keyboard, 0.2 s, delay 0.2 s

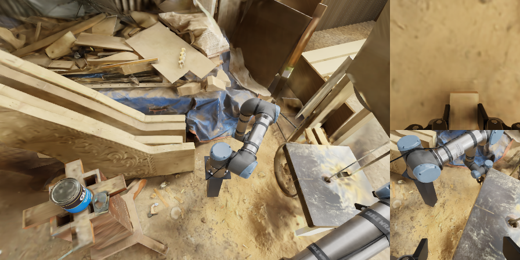R 580 693 199, -25 82 52, 90 -1 44, 87. L 531 1644 941, 2 100 1, 93 -3 36, 34. Camera 1698, 0 82 58, 100 0 0

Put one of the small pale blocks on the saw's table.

L> a4 r27 s8 e1 x34
